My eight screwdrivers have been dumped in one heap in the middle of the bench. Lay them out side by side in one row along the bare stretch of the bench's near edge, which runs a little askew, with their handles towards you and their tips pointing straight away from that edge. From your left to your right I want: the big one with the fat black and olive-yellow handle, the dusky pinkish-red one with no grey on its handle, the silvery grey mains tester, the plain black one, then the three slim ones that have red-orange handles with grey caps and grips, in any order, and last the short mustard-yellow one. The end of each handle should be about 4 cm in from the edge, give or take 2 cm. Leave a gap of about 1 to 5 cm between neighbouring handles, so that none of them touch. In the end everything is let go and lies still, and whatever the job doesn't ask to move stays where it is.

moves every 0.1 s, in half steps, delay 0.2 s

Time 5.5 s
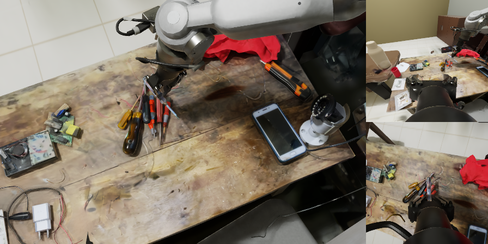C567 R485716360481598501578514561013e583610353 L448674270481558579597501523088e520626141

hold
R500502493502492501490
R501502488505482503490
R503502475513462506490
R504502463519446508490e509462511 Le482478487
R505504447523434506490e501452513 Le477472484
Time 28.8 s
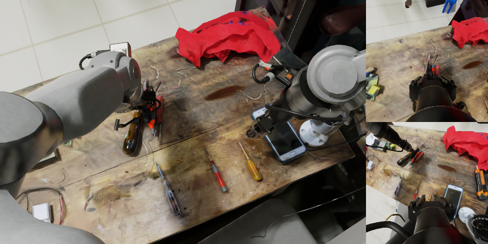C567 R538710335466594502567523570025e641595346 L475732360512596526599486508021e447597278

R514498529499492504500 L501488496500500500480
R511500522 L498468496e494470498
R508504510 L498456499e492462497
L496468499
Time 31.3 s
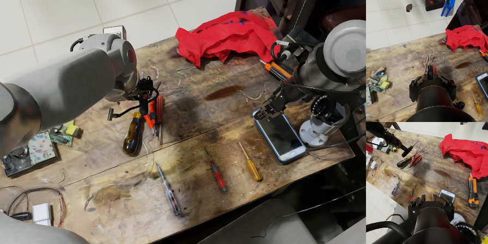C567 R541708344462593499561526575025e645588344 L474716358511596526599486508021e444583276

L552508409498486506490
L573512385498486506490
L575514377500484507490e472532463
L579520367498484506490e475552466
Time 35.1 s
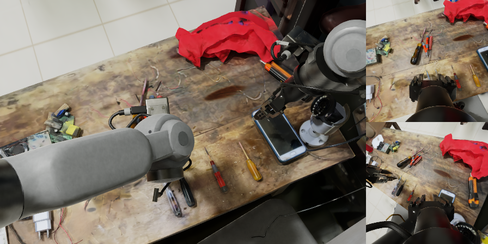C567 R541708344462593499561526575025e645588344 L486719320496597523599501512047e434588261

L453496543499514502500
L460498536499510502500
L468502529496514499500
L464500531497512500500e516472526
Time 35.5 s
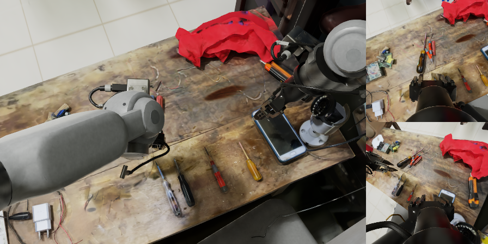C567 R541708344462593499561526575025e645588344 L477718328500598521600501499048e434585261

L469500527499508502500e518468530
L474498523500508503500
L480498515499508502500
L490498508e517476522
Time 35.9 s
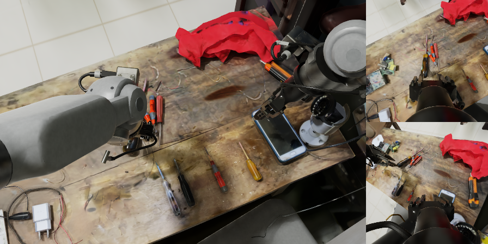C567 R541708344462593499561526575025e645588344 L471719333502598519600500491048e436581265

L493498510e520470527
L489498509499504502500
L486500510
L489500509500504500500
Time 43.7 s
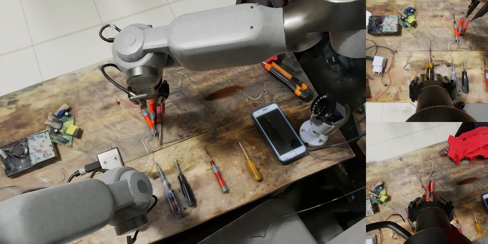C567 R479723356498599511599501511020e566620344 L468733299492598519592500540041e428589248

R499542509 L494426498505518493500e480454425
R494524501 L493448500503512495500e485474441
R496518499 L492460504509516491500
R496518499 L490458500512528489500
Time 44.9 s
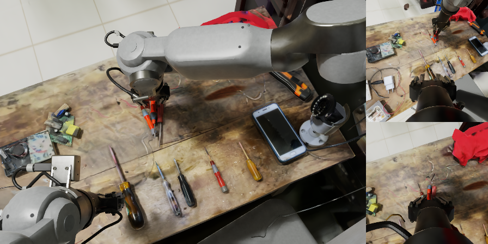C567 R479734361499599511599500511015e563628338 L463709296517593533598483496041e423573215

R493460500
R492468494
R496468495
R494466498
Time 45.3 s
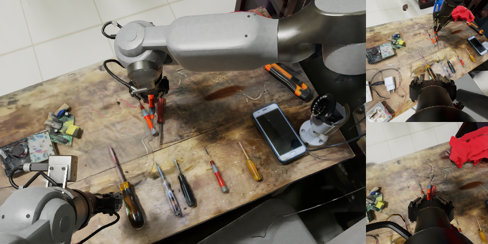C567 R479727361499599511599500511015e565626341 L462709296518593533598483495041e423573214

R496472499
R497478498
R497486498
R495488497
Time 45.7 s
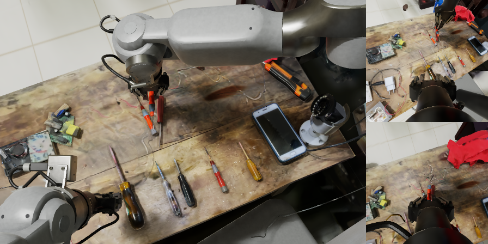C567 R479721361499599511599500511015e566624342 L462709296518593533598483495041e423573214

R497488498
R497484498
R497484498 Le501490508
R497484498 Le500490510
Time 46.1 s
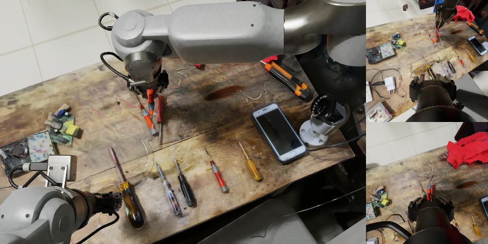C567 R479719361499599511599500511015e567623343 L462709296518593533598483495041e423573214

R497488498
R497494498
R497496498
R497498498
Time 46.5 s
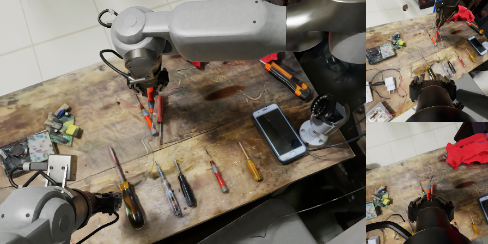C567 R479717361498599511599500511015e567622343 L462708296518593533598483494041e423572215

R497498498
R497498498
R497498498
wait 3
R503500495502490501490
R509500491502482501490
R522502486504460501490
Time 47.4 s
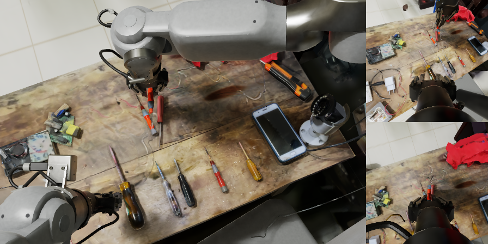C567 R478717360498599511599501512015e568622344 L462708296518593533598483495041e423572215

R532504479508442503490
R539506469510432502490
R541504463512424501490
R542504458510422500490
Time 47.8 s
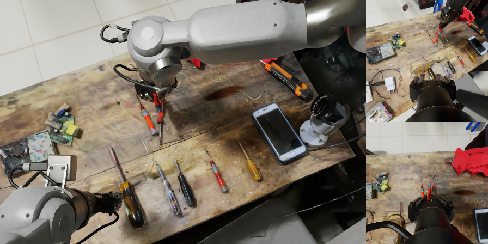C567 R483717357492599513590501543015e576620347 L462708296518593533598483495041e423572215

R544504462511424498490
R544504462512426496490e532444525
R545504461513426495490e503400531
R547504467516424492490
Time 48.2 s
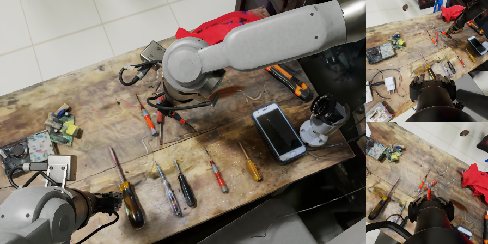C567 R491718350484598515553496585015e587614352 L462708296518593533598483495041e423572215

R551504470515424489490
R549506466514426488490e465404507
R547504465512426486490
R547504467509426487490
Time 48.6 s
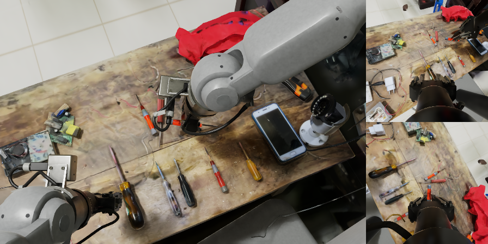C567 R500719342480597515500485599015e585595356 L462708296518593533598483495041e423572215

R549506469508426486490
R547506467506426485490e436420479
R546506466504426483490e426422473
R548504473503424482490
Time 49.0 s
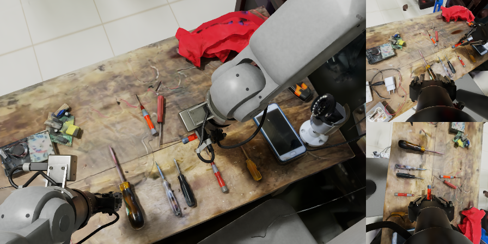C567 R509720335482598510446481582015e577580355 L462708296518593533598483495041e423572215

R550504471500424483490
R546504473499424484490e476476486 L506500512497496500483
R547506472496426485490e493494495 L510502524496494502483
R545512468490428486490 L524508556490488503488
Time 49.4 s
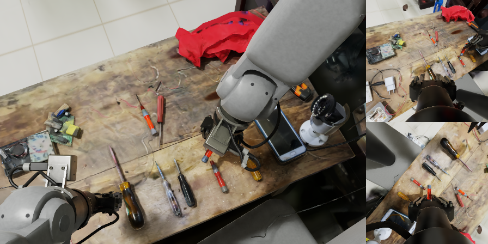C567 R518721328489599502408489539015e564567350 L462709296518593533598483496038e424572217

R545516468488426486490 L532512579485478504500
R538526478488430489490e503530507 L543514602484476506500
R536536484489436492490e522554521 L546520608483474507500
R522544483488460496490 L547524614484472508500
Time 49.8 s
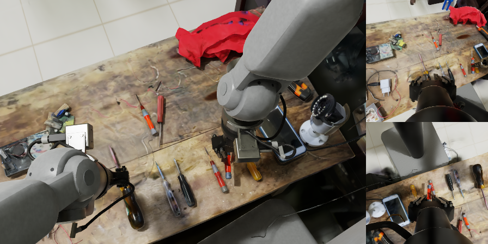C567 R527724320501600491401500483015e560567347 L467710308511596526598485511024e425573235

R511544491492476497490 L546526615484472508500e557558628
R504538501498490499490e526556516 L542528608487474508500e557570606
R500532503e543558523 L541530602490474508500
R497522500 L528522571491480506500
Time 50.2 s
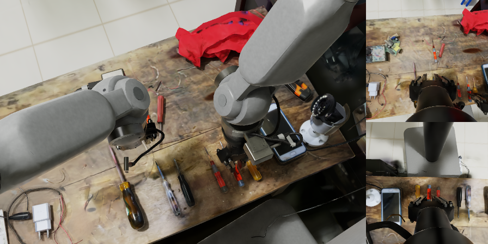C567 R532732317508599486410501456015e561576350 L476715330501599515594494533024e435581263

R496514502 L517514546495488504500e523560523
R498506506502500501514e521518508 L501508520498494503500e501548496
R499504504500500500511e521516508 L507506505
R499502502500500500509
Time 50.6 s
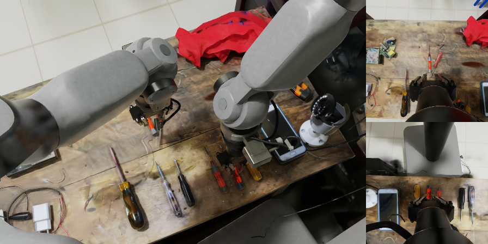C567 R532735317508599485410501456015e566583352 L481718343495599509590500544024e444591275

hold
hold
hold
hold
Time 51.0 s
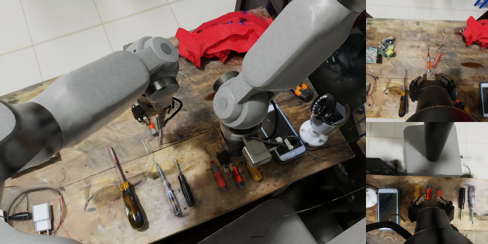C567 R532735317508599485410501456025e568585353 L481719343496599509590500544024e444594274

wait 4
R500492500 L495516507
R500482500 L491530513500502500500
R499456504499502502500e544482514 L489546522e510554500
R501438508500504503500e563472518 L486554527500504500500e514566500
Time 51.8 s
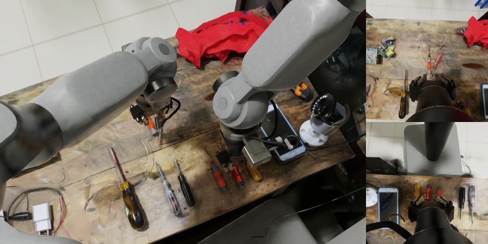C567 R532735317508599486410501456025e569584353 L480721344495599509590500544024e444596274

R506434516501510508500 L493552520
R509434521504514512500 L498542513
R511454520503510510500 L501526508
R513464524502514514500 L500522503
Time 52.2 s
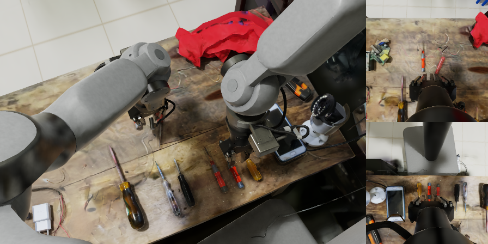C567 R532723321504599487408498461025e580578356 L477730348495599509591500542024e447605275

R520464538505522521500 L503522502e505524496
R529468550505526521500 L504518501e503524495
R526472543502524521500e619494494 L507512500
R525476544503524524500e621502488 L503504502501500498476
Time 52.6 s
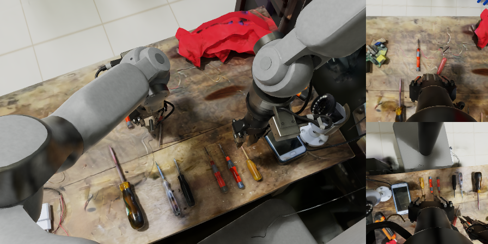C567 R535715329490599492405488473025e597571357 L477735349495599509591500542024e448609275

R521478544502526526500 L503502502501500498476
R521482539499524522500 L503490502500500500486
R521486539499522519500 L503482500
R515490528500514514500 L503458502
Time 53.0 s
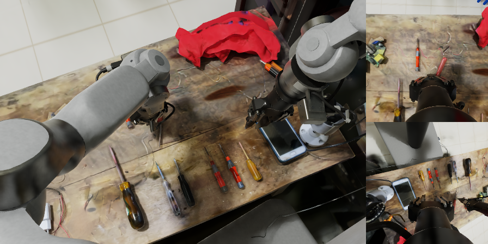C567 R539711339472596497405472489025e619571354 L477736349496599509591500542000e448610275

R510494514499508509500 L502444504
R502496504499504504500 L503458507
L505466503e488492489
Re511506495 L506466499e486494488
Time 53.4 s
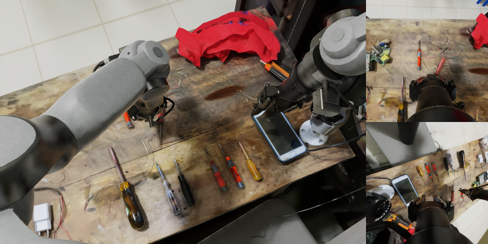C567 R542709344464593500407464498025e630572351 L477729349495599509590500543000e446606274

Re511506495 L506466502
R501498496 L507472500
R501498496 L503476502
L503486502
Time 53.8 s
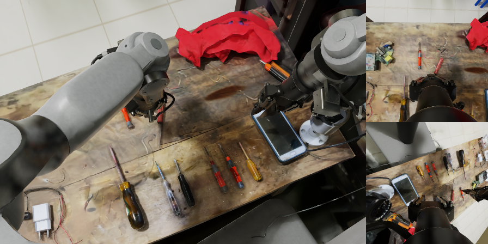C567 R542709344463593501407463499025e631572350 L477723349495599509590500543000e444605272

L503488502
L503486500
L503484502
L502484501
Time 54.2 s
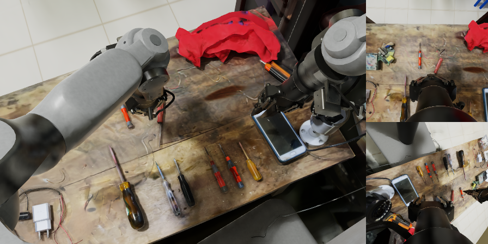C567 R542709344463593500407463499025e631572350 L477720349495599509591500543000e443603272

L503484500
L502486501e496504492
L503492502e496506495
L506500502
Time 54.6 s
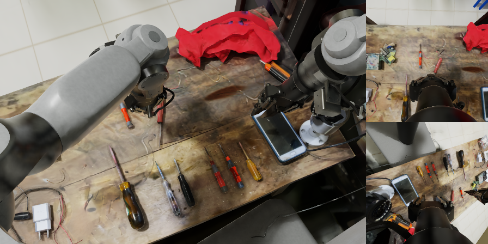C567 R542709344463593500407463499025e632572350 L477717349495599509591500543000e443602271

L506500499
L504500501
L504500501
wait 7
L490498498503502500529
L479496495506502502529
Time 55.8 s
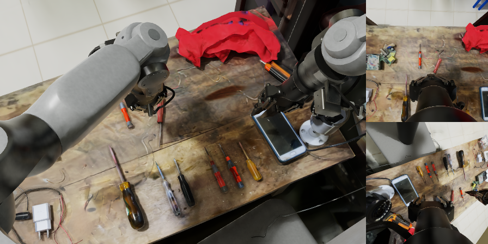C567 R542709344463593500407463499025e632572350 L477717349496599510591500542000e442602271

L461500490507502505522
L463504491507502505506
L465506490507502505500
L473504493505502503500
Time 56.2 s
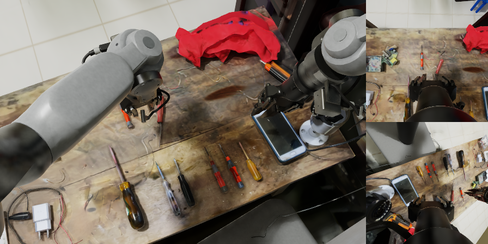C567 R542709344463593500407463499025e632572350 L473717348495599514591499541028e440602267

L479504492503500502500
L485502497
L486504495502500501500e497482500
L486506495e496480502
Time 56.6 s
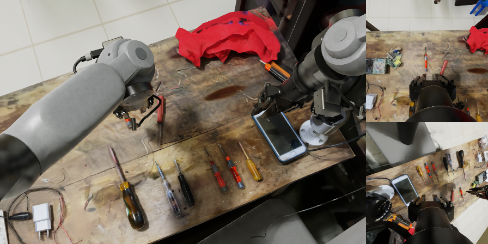C567 R542709344463593500407463499025e632572350 L469717347493598517592500540028e437601264

L482504497502502504500
L486504500
L483506496503500502500
L486504495
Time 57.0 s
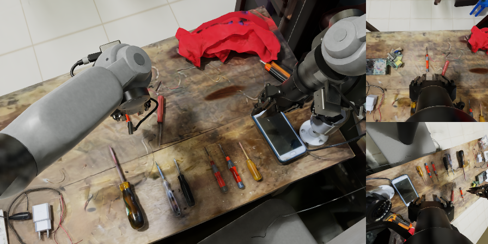C567 R542709344463593500407463499025e632572350 L467718347492598519592500539028e437599264

L493504495e499488502
L497502498e501488506
L494498501
L496498502
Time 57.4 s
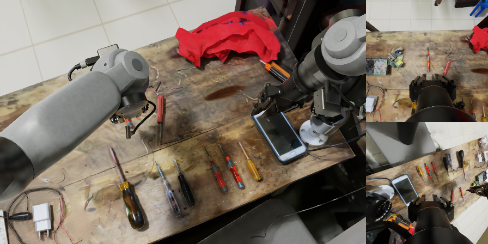C567 R542709344463593500407463499025e632572350 L466719346492598520592500539028e437599264

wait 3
L493514510
L490528518
L484546523
L480556528
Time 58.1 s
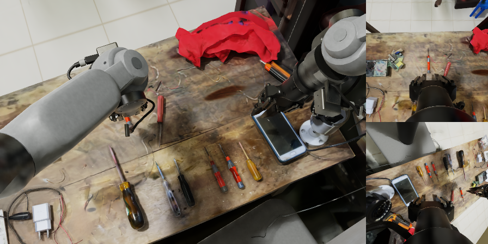C567 R542709344463593500407463499025e632572350 L465720348492598520592500539028e438599265

L482554522
L488550514
L494540505
L494532501
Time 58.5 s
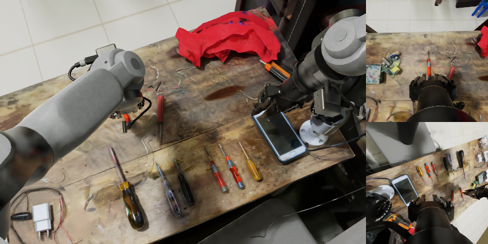C567 R542709344463593500407463499025e632572350 L462730354492598520592500539028e442604269

L496522499
L498516499e509496511
L501508498498500499472e506492512
L497502500500500500472
